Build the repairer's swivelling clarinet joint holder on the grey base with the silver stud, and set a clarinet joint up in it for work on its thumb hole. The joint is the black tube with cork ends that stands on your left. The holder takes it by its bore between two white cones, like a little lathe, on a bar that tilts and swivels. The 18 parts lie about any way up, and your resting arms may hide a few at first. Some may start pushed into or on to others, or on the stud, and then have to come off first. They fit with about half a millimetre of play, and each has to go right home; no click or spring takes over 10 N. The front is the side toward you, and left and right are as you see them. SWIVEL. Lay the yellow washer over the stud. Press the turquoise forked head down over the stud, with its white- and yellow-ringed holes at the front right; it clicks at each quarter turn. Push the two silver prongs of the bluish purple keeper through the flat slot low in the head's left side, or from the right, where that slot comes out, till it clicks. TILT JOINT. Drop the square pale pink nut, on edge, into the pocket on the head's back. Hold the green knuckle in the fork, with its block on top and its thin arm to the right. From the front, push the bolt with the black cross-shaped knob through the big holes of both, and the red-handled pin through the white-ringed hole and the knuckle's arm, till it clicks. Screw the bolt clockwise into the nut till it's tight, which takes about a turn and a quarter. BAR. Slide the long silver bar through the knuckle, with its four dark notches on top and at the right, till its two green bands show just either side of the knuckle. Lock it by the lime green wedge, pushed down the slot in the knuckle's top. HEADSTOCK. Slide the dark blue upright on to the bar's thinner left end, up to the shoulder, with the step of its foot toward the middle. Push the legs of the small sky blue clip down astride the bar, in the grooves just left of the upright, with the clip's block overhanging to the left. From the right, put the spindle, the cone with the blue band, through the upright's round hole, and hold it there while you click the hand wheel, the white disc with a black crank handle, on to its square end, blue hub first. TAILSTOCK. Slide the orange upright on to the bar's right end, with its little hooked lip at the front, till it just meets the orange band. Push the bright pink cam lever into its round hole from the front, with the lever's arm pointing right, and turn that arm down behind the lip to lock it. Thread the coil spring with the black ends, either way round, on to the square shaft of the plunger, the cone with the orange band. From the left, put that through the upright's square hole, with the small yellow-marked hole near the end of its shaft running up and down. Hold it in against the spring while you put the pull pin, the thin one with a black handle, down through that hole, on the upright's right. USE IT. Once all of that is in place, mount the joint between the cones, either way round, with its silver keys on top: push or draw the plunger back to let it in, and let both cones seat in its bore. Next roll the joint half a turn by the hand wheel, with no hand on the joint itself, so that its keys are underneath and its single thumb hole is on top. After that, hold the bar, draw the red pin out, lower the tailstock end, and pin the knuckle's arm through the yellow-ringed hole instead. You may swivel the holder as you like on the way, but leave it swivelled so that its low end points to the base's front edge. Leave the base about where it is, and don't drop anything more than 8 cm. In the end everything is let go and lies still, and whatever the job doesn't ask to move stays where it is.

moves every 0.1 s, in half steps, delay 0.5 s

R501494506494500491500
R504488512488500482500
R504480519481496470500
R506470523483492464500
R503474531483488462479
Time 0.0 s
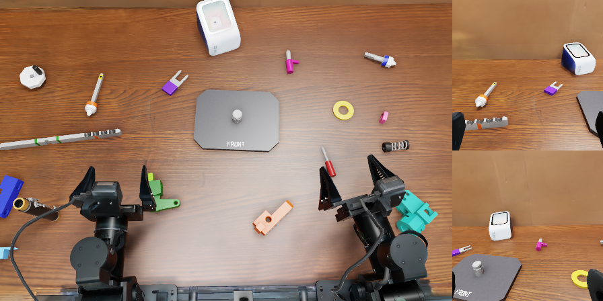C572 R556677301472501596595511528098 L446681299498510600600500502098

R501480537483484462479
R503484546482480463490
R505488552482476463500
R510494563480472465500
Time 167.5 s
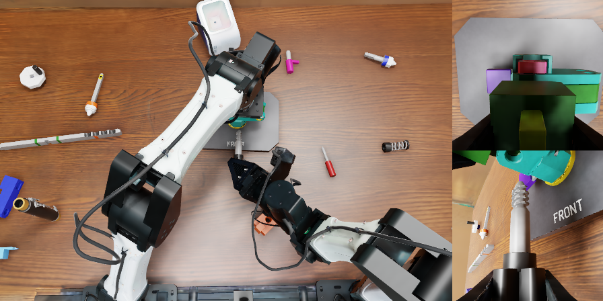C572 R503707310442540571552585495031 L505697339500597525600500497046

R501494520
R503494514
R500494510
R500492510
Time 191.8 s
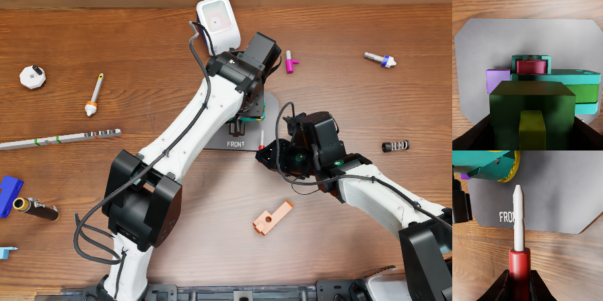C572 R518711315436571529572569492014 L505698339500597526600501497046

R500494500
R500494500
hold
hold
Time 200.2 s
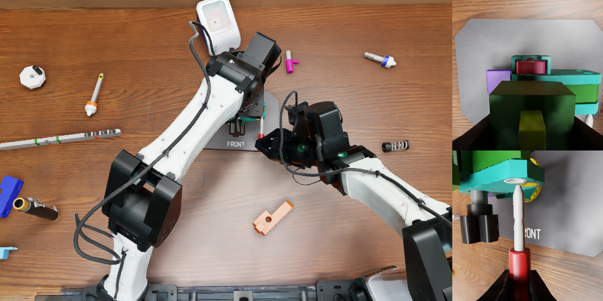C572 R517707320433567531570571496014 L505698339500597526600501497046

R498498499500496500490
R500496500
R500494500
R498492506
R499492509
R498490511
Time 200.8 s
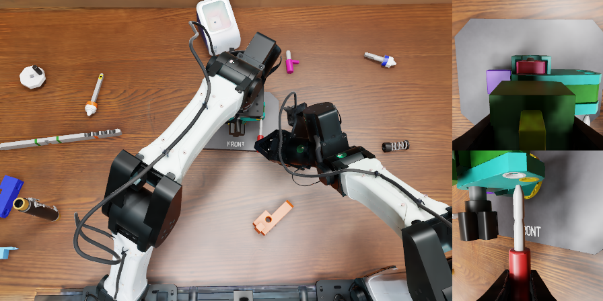C572 R517707319433568531570571496014 L505698339500597526600501497046

R498490513
R498490518
R495490521
R494490523
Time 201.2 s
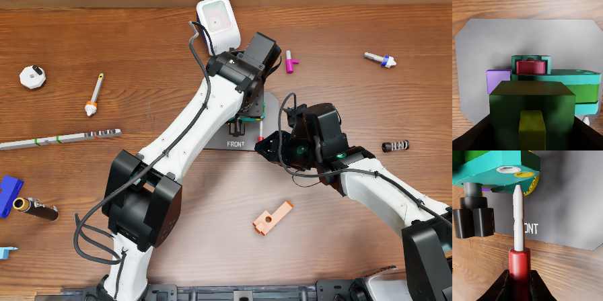C572 R517708318433568530571571495014 L505698339500597526600501497046

R494494523
R495498518
R496500517
R497500515
R497500515
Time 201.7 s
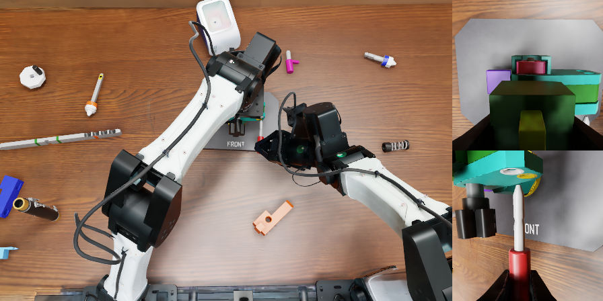C572 R517707319433568530571571496014 L505698339500597526600501497046

R498498513
R498498513
R499498512
R500500507
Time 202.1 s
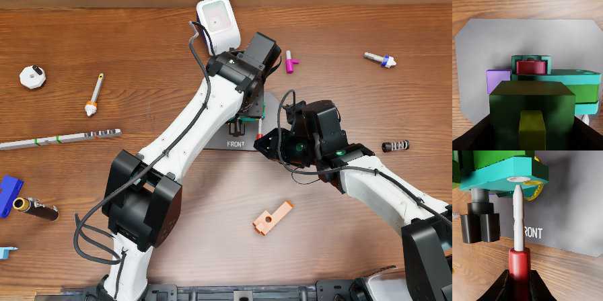C572 R517707320433568530571571497014 L505698339500597526600501497046

hold
hold
hold
hold
R501500503497498501490
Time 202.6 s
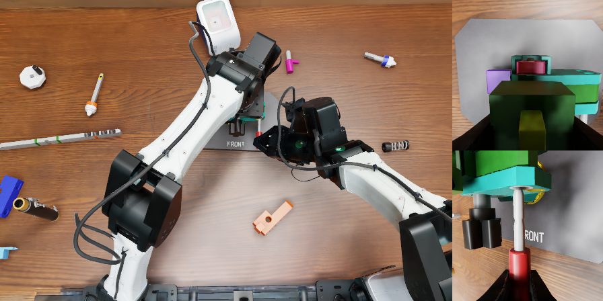C572 R516707321433568529570571498014 L505698339500597526600501497046

R503500502493494500490
R502500504496494499490
R499502504
R498504503
R497504505
R497504508
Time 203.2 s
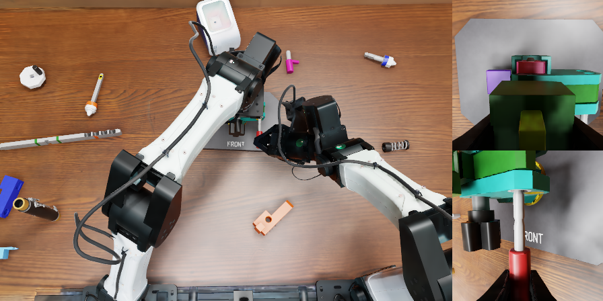C572 R517707322432568528570571497014 L505698339500597526600501497046

R498504511
R497504508
R498502506
R498502511
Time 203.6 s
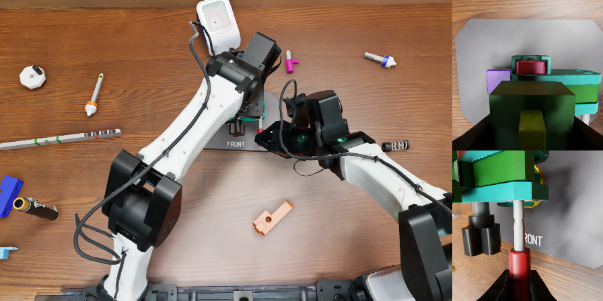C572 R517706323432569526571571497014 L505698339500597526600501497046

R497502512
R497502515
R497502512
R496502509
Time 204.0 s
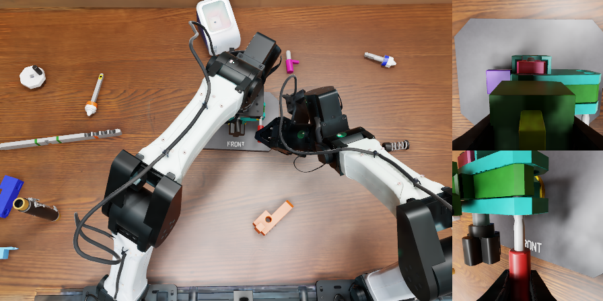C572 R517707325432569526571571497014 L505698339500597526600501497046

R497502512
R497500512
R498502511
R498500513503500499490 L503502495497500501490
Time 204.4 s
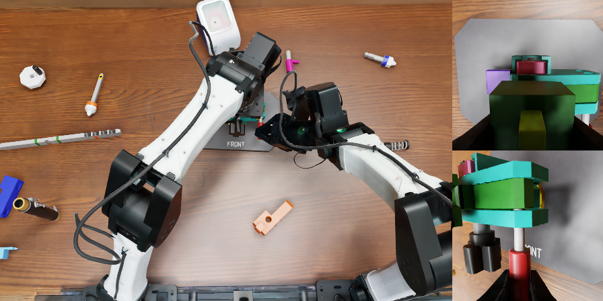C572 R517707327432569526571571497014 L505698339500597526600501497046

R501498516506502499490 L506504492497502501490
R504496519507504497490 L508504491496504499490
R506494523508506496490 L512506486496506499490
R507492529511506495490 L514508483494508498490
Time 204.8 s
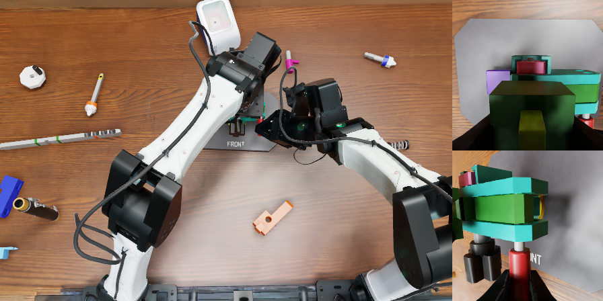C572 R518707329432569526571571497014 L505698339500597526600501497046

R510492531511508495490 L515508481493508500490
R512490535513508495490 L517510478491508499490
R513486541515510493490 L519512476489510498490
R516484545516512494490 L519512472489510498490
R518482548517512492490 L521514469487512498490
R520480552517514492490 L523516467487512498490
R522478556520514492490 L521516466485514497490
R524476560521516490490 L520518463484514499490
R525474559521516490490 L522520461484514499490
R530472559521518490490 L521520459482514498490
R532468563524520490490 L523522455482516498490
R533466569525520488490 L526524452479516498490
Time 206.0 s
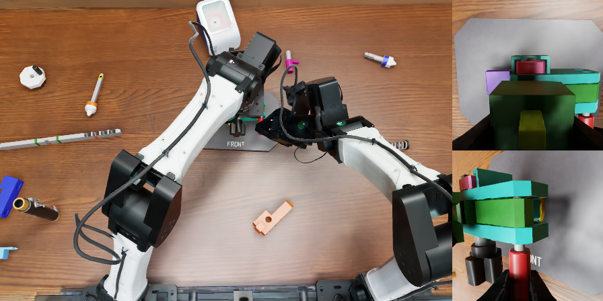C572 R518707330432569526571571497014 L505698339501597525600500497046

R536466571527522489490 L525524449478518497490
R536466571527522489490 L527524450479518498490
R535466570525522488490 L526524452479518498490
R535466570525522488490 L525524449479518498490
R536466571525522488490 L527524450479518498490
R536466571525522488490 L525524449479518498490
R536466571527522489490 L525524449479518498490
R536466571525522488490 L525524449479518498490
R536466571525522488490 L525524449479518498490
R529472556521518490490 L520518460482514498490
R523478545517514492490 L516516470487510498490
R520484535513512495490 L513512475489508498490
R517486528511510495490 L510510478491508499490
R513490523509508497490 L510508482493506500490
R511492520508506496490 L511506483493506500490
R508494513507506497490 L509506487496504499490
R506496509504504498490 L510504490
R504500505501504498490 L507502493498502499490
R504500505 L506502495
R504500505 L507502493498502499522
R504500505501502498490 L506502492497502501522
R504500505501502498522 L506502492497502501519
R504500505501502498522 L507500493
R505500503501502498517 L509500494
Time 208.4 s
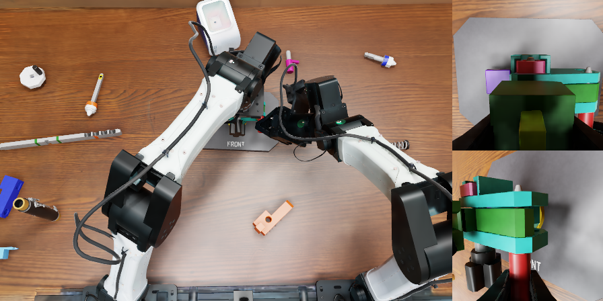C572 R518707331432569527571571498014 L505697339501597525600500497046

R506502502 L509500497
R504502501 L509500497
R504502501 L509500497
R503502499 L508500498
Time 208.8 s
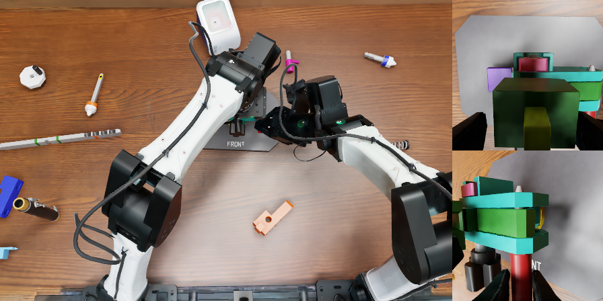C572 R518707331432568527571571498026 L505698339500597525600501497066

L506500499
L504500501
L506500499
L504500501
